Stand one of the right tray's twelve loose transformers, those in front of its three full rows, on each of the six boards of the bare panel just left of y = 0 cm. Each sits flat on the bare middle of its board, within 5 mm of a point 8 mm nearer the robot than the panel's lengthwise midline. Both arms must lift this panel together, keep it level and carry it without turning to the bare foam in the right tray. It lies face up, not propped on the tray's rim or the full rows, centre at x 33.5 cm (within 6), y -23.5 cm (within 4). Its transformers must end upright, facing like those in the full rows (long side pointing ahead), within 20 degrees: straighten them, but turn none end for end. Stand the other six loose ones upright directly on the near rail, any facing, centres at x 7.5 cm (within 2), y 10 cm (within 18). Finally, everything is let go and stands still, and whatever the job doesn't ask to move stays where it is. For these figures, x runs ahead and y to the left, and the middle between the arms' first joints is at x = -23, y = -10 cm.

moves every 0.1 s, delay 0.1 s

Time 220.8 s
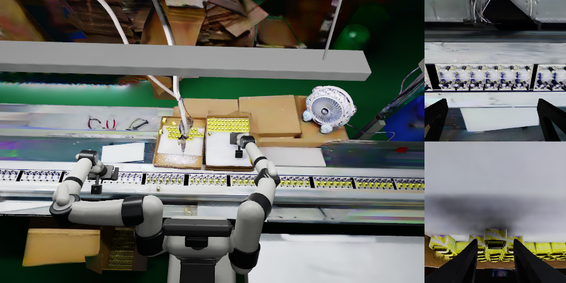C561 R543818434500581558400500500036e559732335 L375795358499600500400499502089e389698297

hold
R500500500501500500474
R500500500501500500474
R500500500500500500486
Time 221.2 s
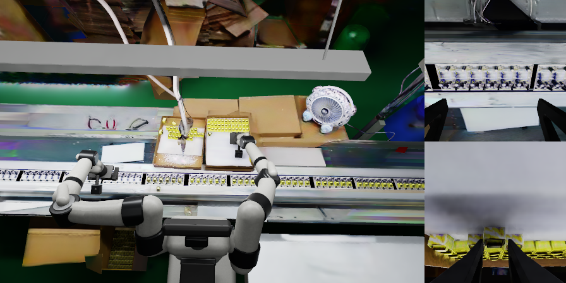C561 R542818435500581559400500500021e559732334 L375795358499600500400499502089e389698297

R502500500500500500493
R500501499500500500493
R500501499500500500493
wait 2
R500495498
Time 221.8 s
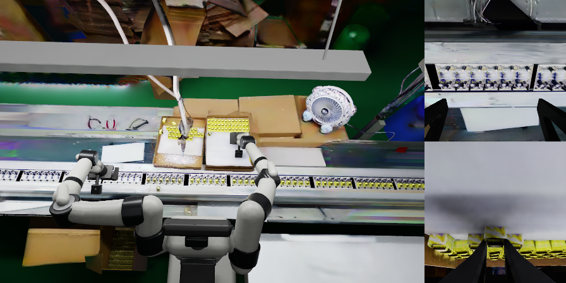C561 R543818435500580559400500500017e559732334 L375795358499600500400499502089e389698297

R500489497
R501483489
R503479483
R495480471
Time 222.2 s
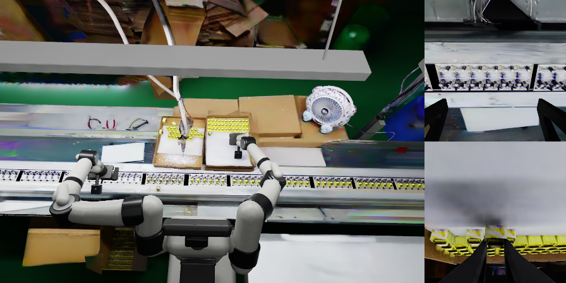C561 R541815430499581559400498500017e565730331 L375795358499600500400499502089e389698297

R487484461
R465490458
R452494464
R443495467
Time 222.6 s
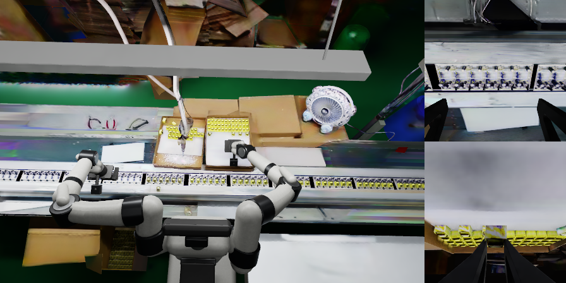C561 R532809416500580560400500501017e576726324 L375795358499600500400499502089e389698297

R438496467
R436497465499500501490
R434497465
R435498464
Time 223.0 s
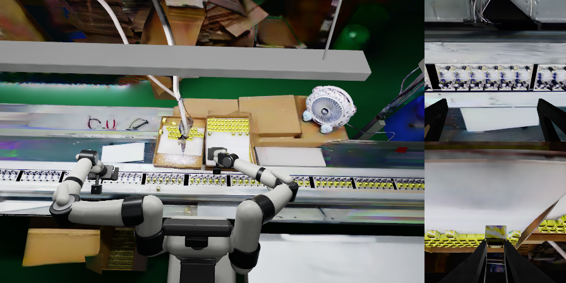C561 R509807403502580560400501502017e573729325 L375795358499600500400499502089e389698297

R436499463
R437502460
R437502460
R437505459501499501504
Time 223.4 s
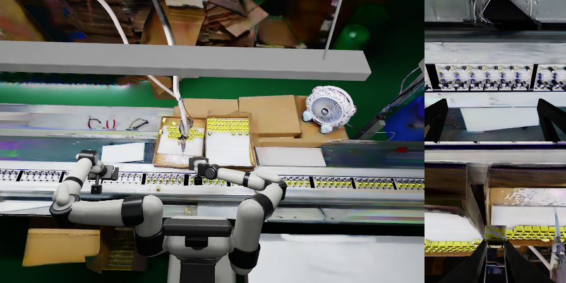C561 R485809389502581559400500502017e564737327 L375795358499600500400499502089e389698297

R437507460501499501490
R436508461500499501493
R438509463500499501494
R438508463500499501494
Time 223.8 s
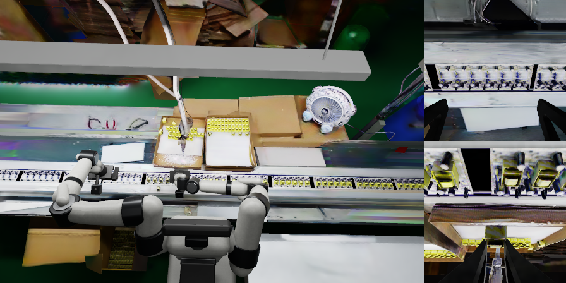C561 R461812373502581559400500502017e549749328 L375795358499600500400499502089e389698297

R440508462
R454513469
R468518474
R485520485
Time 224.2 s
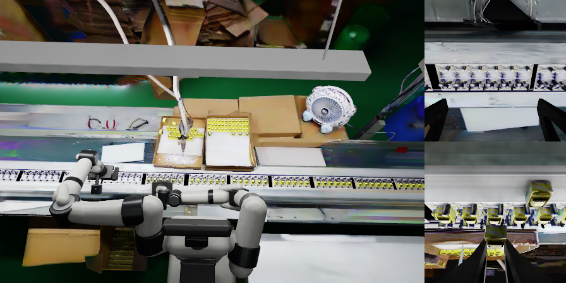C561 R442818360501581559400500501017e532757324 L375795358499600500400499502089e389698297

R493520492
R495513498
R495507500
R495502500
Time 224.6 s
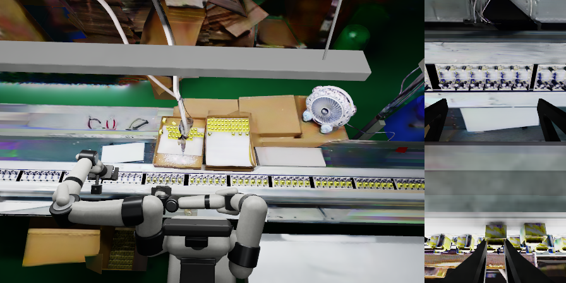C561 R441826357502581558400501502017e528761321 L375795358499600500400499502089e389698297

R496500500
R497500499
R497500499
R498500499
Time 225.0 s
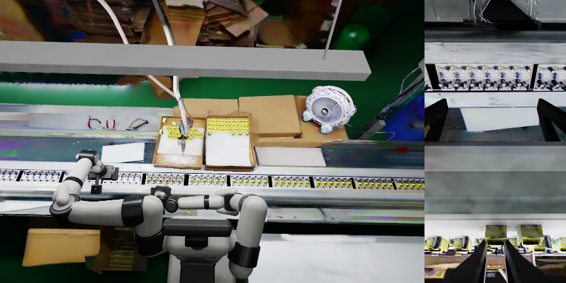C561 R440827357501581558400500502017e528761321 L375795358499600500400499502089e389698297

hold
hold
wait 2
R499500500500500500514
R499500500500500500512
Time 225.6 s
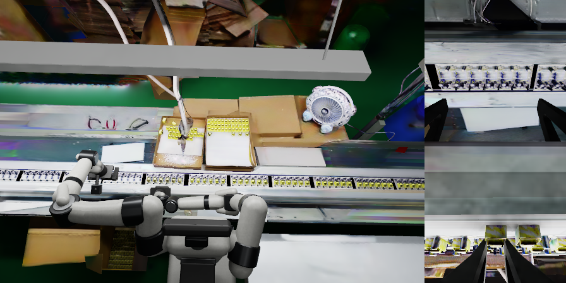C561 R439827357501581559400500502019e528761321 L375795358499600500400499502089e389698297

R500499500500500500509
R499498501
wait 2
R500493501
R500488501
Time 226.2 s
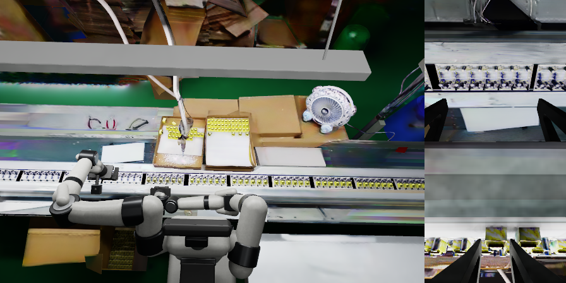C561 R439827357501581559400500502028e528761321 L375795358499600500400499502089e389698297

R504479504
R509476507
R529481520497502499500
R546487532494504499500
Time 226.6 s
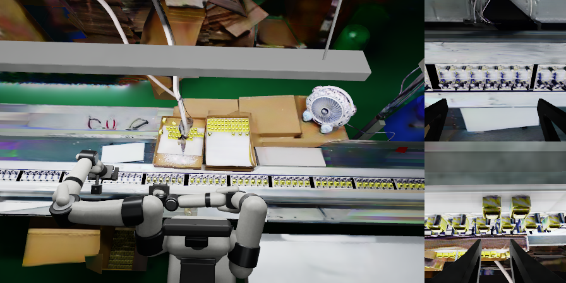C561 R440818358499581558400497501028e531758323 L375795358499600500400499502089e389698297

R560491542493505498500
R563491542493504498500
R563489542493503498500e545467511
R562489542493503499500e541465508
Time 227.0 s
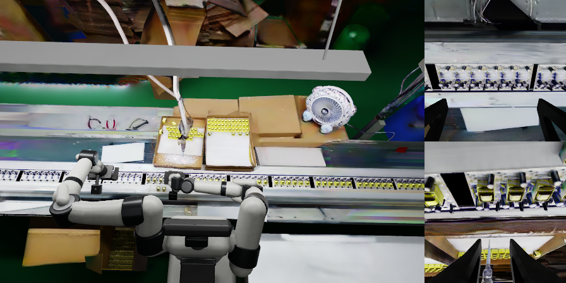C561 R461813372502587549400498507028e548750328 L375795358499600500400499502089e389698297

R563490544496503499500
R563491543498502499500
R563496541499500498500
R563497544501500498500
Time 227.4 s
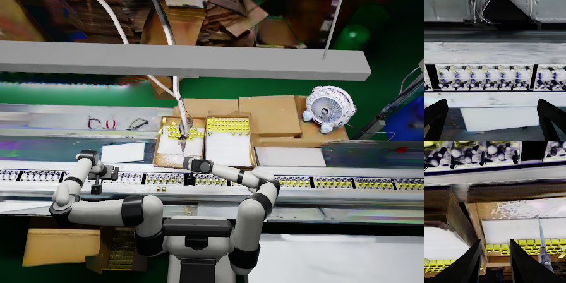C561 R484809389503589545400498509028e562738329 L375795358499600500400499502089e389698297

R563500546504500498500
R562500546506499499500
R560501545507498498500
R561500547507498498500
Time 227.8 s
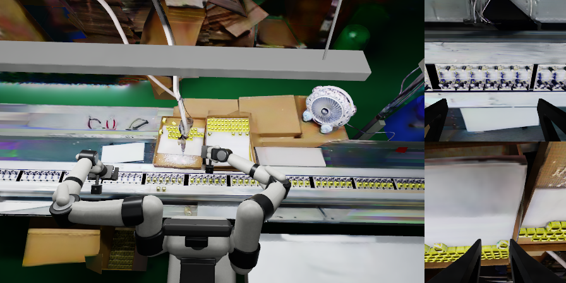C561 R507809407502587550400498507028e569731328 L375795358499600500400499502089e389698297

R559500546507498499500
R559500545506498499500
R548503542505499498500
R534504541504499499500
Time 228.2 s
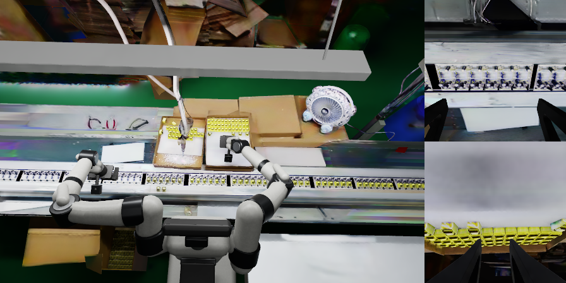C561 R532809426502581558400500505028e568729329 L375795358499600500400499502089e389698297

R508507534
R496509531
R491511519
R489511507
